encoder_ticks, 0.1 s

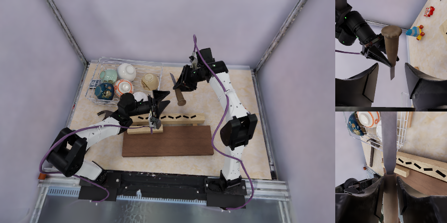R joints 19 118 122 -62 -32 34, 415 -52 247, 24 66 -71, 0 -73 -68, 25. L joints -31 87 46 40 45 77, 341 -7 262, 24 -97 -2, -25 -4 -97, 53. Camera -98 -30 987, 46 2 -89, 5 -100 0
2268,3388,3437,1343,1685,2432,25,1694,3042,2571,2506,2560,2921,53

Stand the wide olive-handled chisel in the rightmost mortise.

2267,3400,3448,1337,1684,2429,0,1694,3042,2571,2507,2560,2921,53
